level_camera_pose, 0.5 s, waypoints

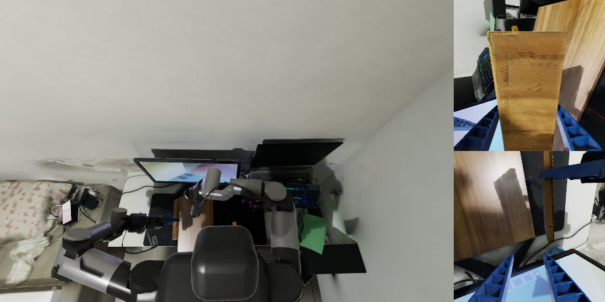R -197 1013 274, -47 88 1, -88 -47 1, 39. L -280 1086 166, 85 52 7, -51 86 -6, 65. Camera 1239, 0 87 49, 100 0 0
R451753319453588501412453501039 L430772292585552507449586494065

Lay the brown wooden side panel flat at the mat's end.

R457749318453589501411453501040 L427773292582555513446583487025
